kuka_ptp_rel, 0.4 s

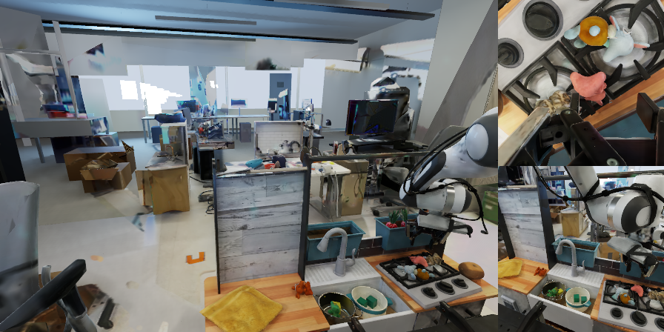R joints -20 59 -9 -82 11 148 -3, 658 -336 141, 10 -6 -99, 51 86 0, 61. Camera -41 463 711, 95 -13 -28, -14 -99 0

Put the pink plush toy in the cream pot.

PTP_REL {A1 -0.55, A2 0.59, A3 0.34, A4 1.03, A5 0.03, A6 -0.35, A7 -0.65}
GRIP(60.3)
